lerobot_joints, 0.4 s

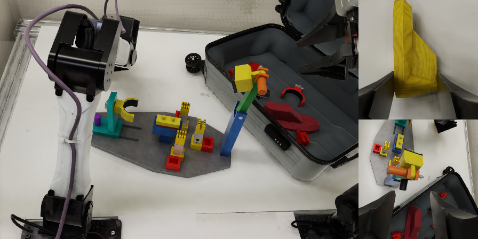R joints 27 63 91 -66 -38 -54, 186 -116 373, 28 83 -48, 90 -5 43, 50. L joints -12 123 76 5 -33 -14, 526 279 35, 73 40 -55, 37 -91 -17, 54. Camera -252 190 710, 63 -15 -76, -8 -99 13
{"right_j1.pos": 26.8, "right_j2.pos": 62.9, "right_j3.pos": 91.2, "right_j4.pos": -65.9, "right_j5.pos": -38.2, "right_j6.pos": -54.3, "right_grip.pos": 57, "left_j1.pos": -12.3, "left_j2.pos": 123.5, "left_j3.pos": 76.4, "left_j4.pos": 5.2, "left_j5.pos": -33.2, "left_j6.pos": -14.1, "left_grip.pos": 63}

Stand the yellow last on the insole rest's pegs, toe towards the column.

{"right_j1.pos": 28.4, "right_j2.pos": 73.2, "right_j3.pos": 105.3, "right_j4.pos": -71.5, "right_j5.pos": -45.9, "right_j6.pos": -97.1, "right_grip.pos": 62, "left_j1.pos": -12.5, "left_j2.pos": 120.0, "left_j3.pos": 80.9, "left_j4.pos": -4.8, "left_j5.pos": -33.3, "left_j6.pos": -14.2, "left_grip.pos": 16}
